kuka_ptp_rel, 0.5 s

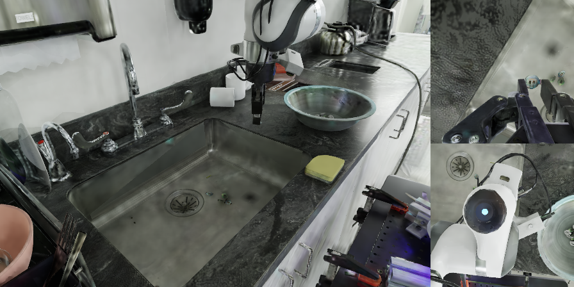R joints -1 6 -5 -135 1 141 -32, 511 -53 223, 2 0 -100, -40 92 -1, 20. Camera 193 590 572, 50 -69 -52, -82 -57 -3

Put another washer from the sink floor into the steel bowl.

PTP_REL {A1 -4.15, A2 -6.38, A3 -3.50, A4 -2.72, A5 -1.02, A6 -3.69, A7 2.06}
GRIP(0.4)
